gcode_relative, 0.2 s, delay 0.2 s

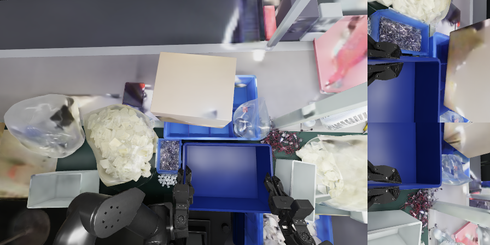R 344 -338 152, 73 -1 -69, -2 -100 -1, 4. L 368 44 150, 71 0 -70, -1 -100 -1, 4. Camera 445 -1 920, 18 7 -98, 1 -100 -7

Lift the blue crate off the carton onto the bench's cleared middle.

T1 G91 G1 X-0.1 Y0.1 Z-3.6 A0.0 B0.0 C0.0 S0.0
T2 G91 G1 X-0.3 Y0.1 Z-4.2 A0.0 B0.0 C0.0 S0.0
